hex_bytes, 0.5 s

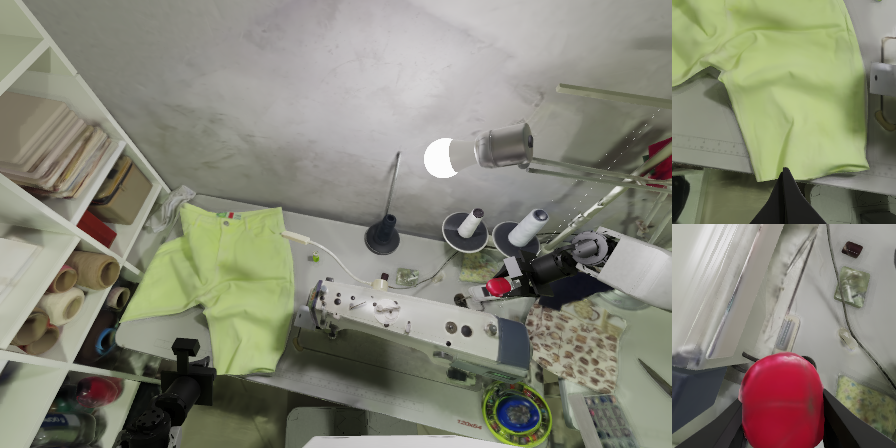R 398 766 266, -53 85 -6, -11 0 99, 42. L -288 795 100, 6 76 65, 100 -1 -8, 0. Base. Head 0 60. Camera 990, 0 87 50, 100 0 0

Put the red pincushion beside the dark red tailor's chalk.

C3C9F4A367B07F588F985800800800800800800FFF800800800800800
